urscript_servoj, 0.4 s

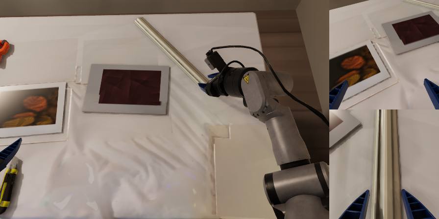R joints -56 -27 13 -52 124 -60 53, 613 -141 28, 49 43 -75, 66 -75 0, 44. L joints 18 51 55 -122 -88 -76 -66, 347 413 232, 76 -31 -57, -37 -93 1, 102. Camera 150 -19 841, 40 3 -92, 0 -100 -3
servoj([-0.9718, -0.4749, 0.2293, -0.9008, 2.1564, -1.0518, 0.9299]) # right
rq_move(145) # right
servoj([0.3102, 0.8841, 0.9623, -2.1366, -1.5408, -1.3345, -1.1468]) # left
rq_move(0) # left

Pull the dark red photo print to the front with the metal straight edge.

servoj([-0.9469, -0.4746, 0.2375, -0.9309, 2.1844, -1.0387, 0.9684]) # right
rq_move(86) # right
